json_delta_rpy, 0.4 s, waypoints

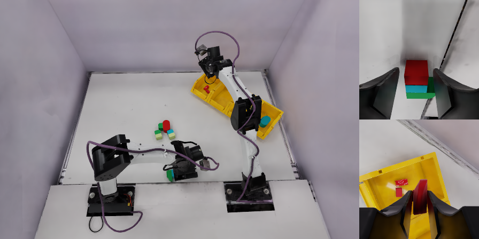R 609 -175 152, 73 11 -67, 45 -82 36, 21. L 93 3 25, 2 -16 -99, -99 -12 0, 52. Camera -171 6 947, 51 -1 -86, -2 -100 0

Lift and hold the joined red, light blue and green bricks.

{"right": {"position": {"x": 22.7, "y": -19.0, "z": -96.4}, "rotation": {"roll": -4.4, "pitch": 3.8, "yaw": -2.2}, "grip": 0.00}, "left": {"position": {"x": -0.4, "y": 1.4, "z": -2.7}, "rotation": {"roll": 0.5, "pitch": 0.1, "yaw": 0.1}, "grip": 0.00}}
